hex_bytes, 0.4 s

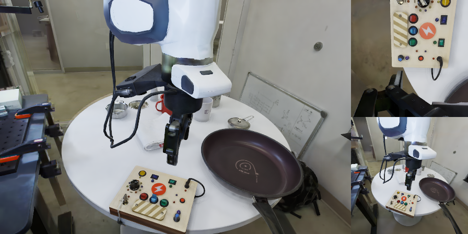R 26 290 343, 0 100 0, 29 0 96, 88. Camera 474, 3 51 86, 100 -7 0

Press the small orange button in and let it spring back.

7FA7FF7FB800800800009
